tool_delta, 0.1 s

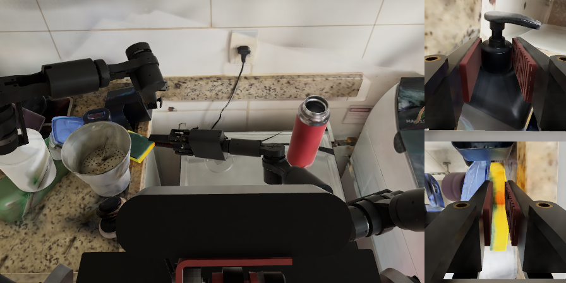R -184 884 715, -94 20 26, 20 98 -2, 11. L -205 865 863, -8 89 45, 12 46 -88, 28. Camera 941, -1 78 63, 100 2 0

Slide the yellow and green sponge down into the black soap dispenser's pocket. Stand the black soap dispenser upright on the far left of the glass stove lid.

R508491456497501499489 L502498495500502499472
